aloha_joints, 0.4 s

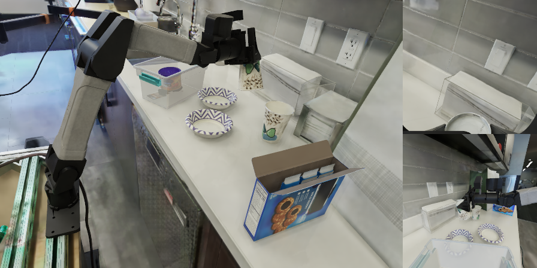R joints 16 116 97 16 -11 -19, 597 196 199, 89 46 -5, 45 -84 32, 63. Camera 111 -522 463, 35 75 -56, 92 -37 9
[0.288, 2.021, 1.693, 0.285, -0.189, -0.332, 0.85]

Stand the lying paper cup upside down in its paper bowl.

[0.374, 2.020, 1.352, 0.839, -0.299, 0.002, 0.84]
